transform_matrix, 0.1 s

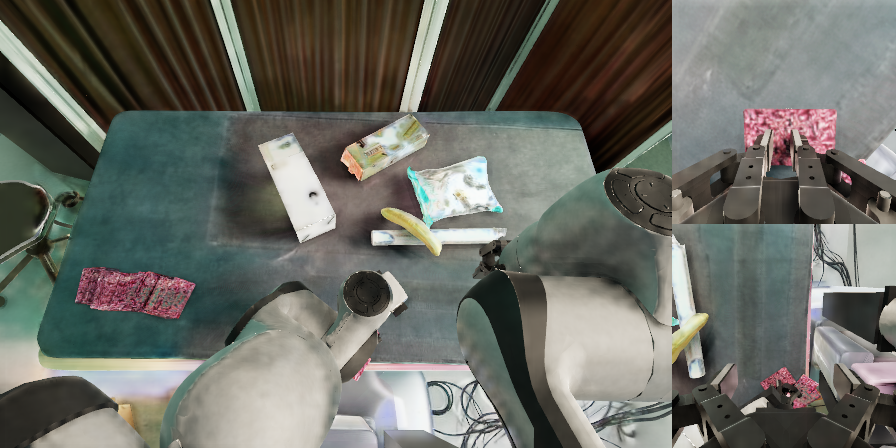R 323 -254 300, -3 2 -100, -100 1 3, 85. L 341 -69 22, 3 -1 -100, -83 -56 -2, 17. Camera 206 -25 866, 41 0 -91, 0 -100 -1
right matrix: -0.007 -1.000 -0.031 0.323 -1.000 0.006 0.021 -0.254 -0.020 0.031 -0.999 0.300; gripper: 0.085
left matrix: 0.560 -0.828 0.034 0.341 -0.828 -0.560 -0.006 -0.069 0.024 -0.024 -0.999 0.022; gripper: 0.017

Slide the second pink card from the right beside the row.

left matrix: 0.561 -0.828 0.000 0.370 -0.828 -0.561 0.001 -0.050 -0.001 -0.001 -1.000 0.000
